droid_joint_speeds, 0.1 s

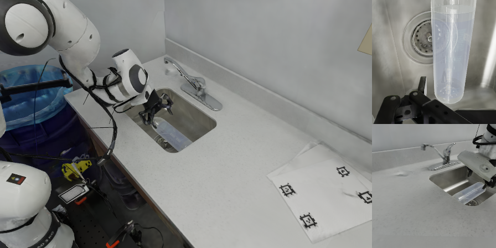R joints 36 21 -20 -128 -33 154 144, 567 122 -20, 25 -28 -93, 96 -7 28, 88. Camera 103 -477 676, 51 51 -69, 71 -71 0

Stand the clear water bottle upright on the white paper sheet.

[-0.07, 0.03, 0.07, 0.07, 0.14, -0.07, -0.14, 0.00]
